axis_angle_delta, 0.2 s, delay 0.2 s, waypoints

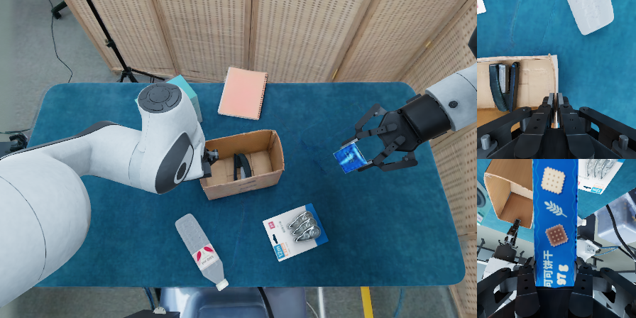R 453 -253 331, -33 74 -59, -83 -52 -19, 39. L 474 91 145, 1 -5 -100, -22 97 -5, 4. Camera 224 -31 830, 38 2 -92, 6 -100 0

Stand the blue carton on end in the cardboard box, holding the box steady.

right position: 2.6 6.2 2.0; rotation: 0.53 0.76 -0.38 9.6; gripper: 0.0
left position: -0.1 -0.1 0.0; rotation: 0.14 0.07 0.99 0.7; gripper: 0.0
